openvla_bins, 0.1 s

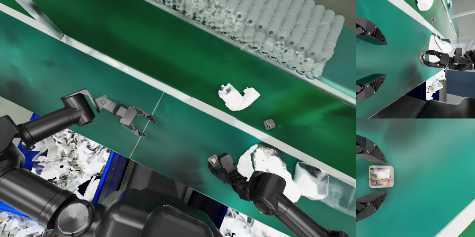R 195 222 856, -25 -18 95, 87 -48 14, 60. L -133 46 779, 76 50 42, -48 86 -14, 62. Camera 880, 9 -12 -99

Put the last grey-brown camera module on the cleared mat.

130 125 118 129 128 129 163 128 128 128 128 128 128 163
